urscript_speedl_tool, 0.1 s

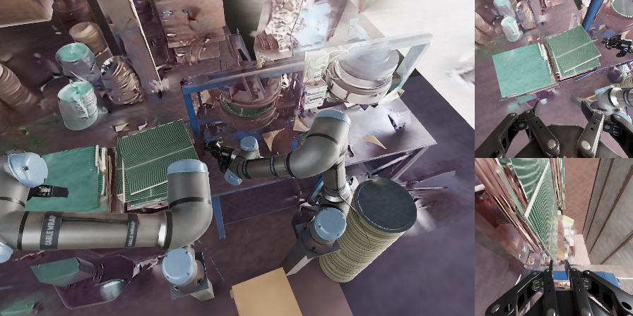R -170 1105 767, -88 16 44, -12 -99 11, 29. L -578 746 340, 2 95 31, 100 0 -4, 88. Camera 1261, 0 85 53, 100 0 0

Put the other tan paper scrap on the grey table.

speedl(in_tool([-0.051, 0.069, -0.167, 0.23, -0.60, 0.32]), a=5) # right
rq_move(175) # right
speedl(in_tool([0.000, 0.000, 0.000, 0.00, 0.00, 0.00]), a=5) # left
rq_move(0) # left
